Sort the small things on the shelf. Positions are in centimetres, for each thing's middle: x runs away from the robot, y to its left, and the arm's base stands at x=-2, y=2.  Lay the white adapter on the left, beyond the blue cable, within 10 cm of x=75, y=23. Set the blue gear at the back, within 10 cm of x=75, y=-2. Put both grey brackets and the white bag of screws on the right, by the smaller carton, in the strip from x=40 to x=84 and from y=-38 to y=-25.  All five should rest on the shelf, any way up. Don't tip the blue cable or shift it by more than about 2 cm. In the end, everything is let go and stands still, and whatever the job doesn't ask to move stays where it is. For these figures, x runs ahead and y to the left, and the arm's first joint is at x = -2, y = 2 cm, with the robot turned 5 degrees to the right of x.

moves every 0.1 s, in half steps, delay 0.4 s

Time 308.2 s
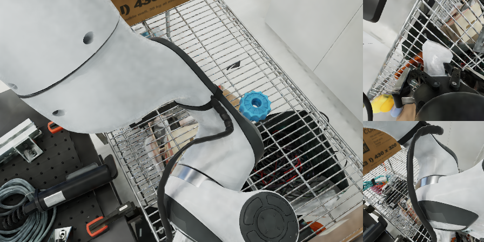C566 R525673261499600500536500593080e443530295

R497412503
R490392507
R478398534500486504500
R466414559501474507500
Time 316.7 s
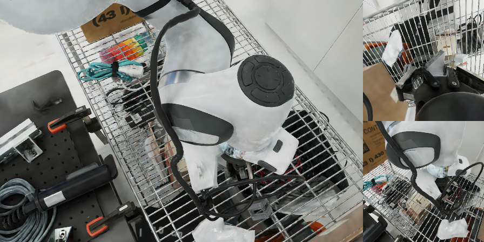C566 R527658299500600500477500597054e432521303

R603514468501532503490
R602516470502532501490
R602528470500532500490
R599540471500532500490
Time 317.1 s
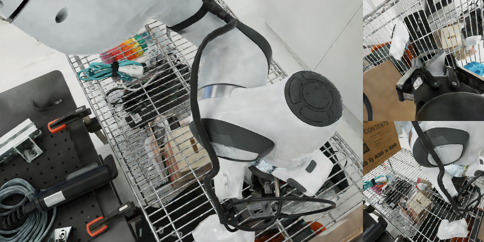C566 R540657292501600500493500600054e439528300

R593546475500530500490
R573560485502530501490
R554568494502530501490
R536568503502526501490
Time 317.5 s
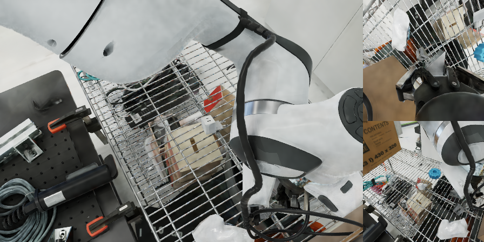C566 R553658286500600500510500600054e446537296

R525558512504522500490
R517548515504514500490
R514540513506508501490
R510532511506504501490
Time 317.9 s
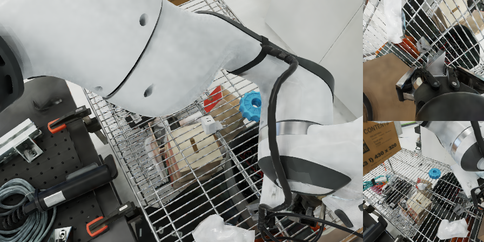C566 R562664282500600498525502597054e451549292

R508530510506502501490
R506528511506502501490
R505528513506502501490
R505526513509502500490
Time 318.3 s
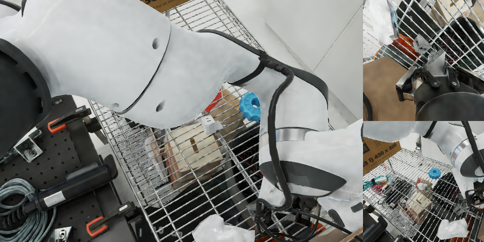C566 R563670282500600497532503595054e453556291

R505522513509502500490
R506520511509502500490
R504518511509500500522
R503518512506500501522
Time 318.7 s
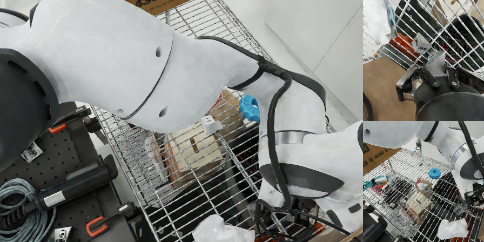C566 R564673282500600496532503595054e454558290

R501518512506500501522
R503516512506500501515
R501514512506500501507
R501508507
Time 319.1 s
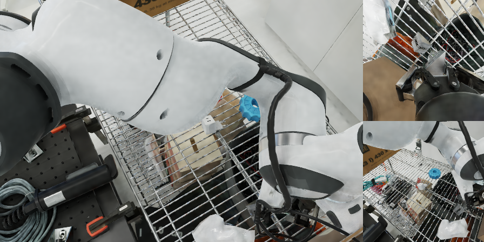C566 R564673282500600497532503595057e454559290

R500504504
hold
hold
hold
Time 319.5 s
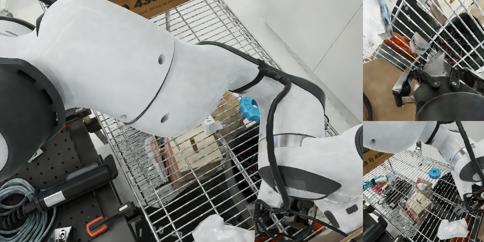C566 R564675283500600499533501594076e454560290

hold
hold
hold
hold
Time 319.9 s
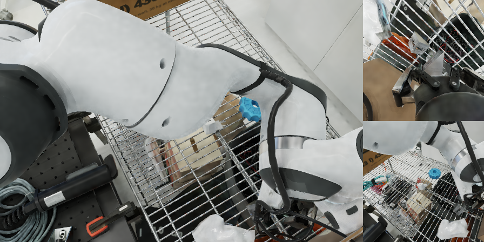C566 R565675283500600500533500594076e454561289

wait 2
R498470499
R498442499
R490420507500490500500
R477404511499480502500
R452418528497476501500
R427438543497474503500
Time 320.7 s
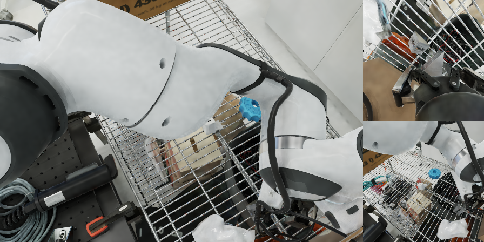C566 R565675283500600500532500595076e454560289

R414460548494476504500
R408476552493476501500
R408486550492478498500
R414490544491478496500
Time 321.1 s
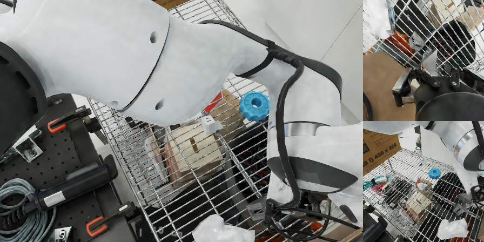C566 R565664287501600503524497597076e453553291

R415490546493478497500
R416490547493476497500
R419488546495476496500
R421486547495476496500
